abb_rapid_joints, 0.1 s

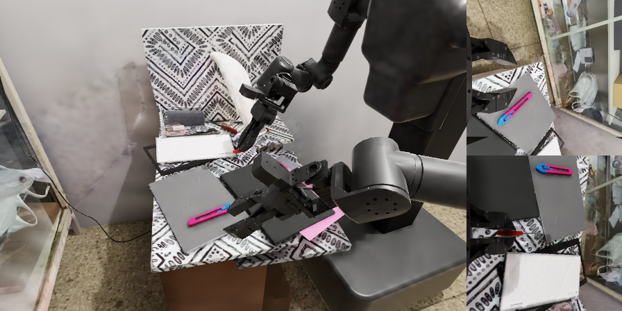R joints -2 -21 12 -121 -85 65 -74, 415 -174 147, 49 -3 -87, -4 -100 1, 12. L joints -36 53 -39 -99 69 46 8, 577 193 202, 61 -37 -70, -43 -90 9, 50. Camera 715 617 708, -26 -77 -58, -95 32 0
T_ROB_R: MoveAbsJ [-2.0,-21.0,12.1,-120.7,-85.0,65.0,-74.4], vmax, fine, tool0;
T_ROB_R: g_MoveTo 11.9;
T_ROB_L: MoveAbsJ [-35.8,52.5,-39.4,-99.4,69.0,46.4,8.0], vmax, fine, tool0;
T_ROB_L: g_MoveTo 49.8;

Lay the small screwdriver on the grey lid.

T_ROB_R: MoveAbsJ [-5.6,-19.8,13.3,-117.2,-85.1,65.5,-73.5], vmax, fine, tool0;
T_ROB_R: g_MoveTo 0.0;
T_ROB_L: g_MoveTo 49.9;
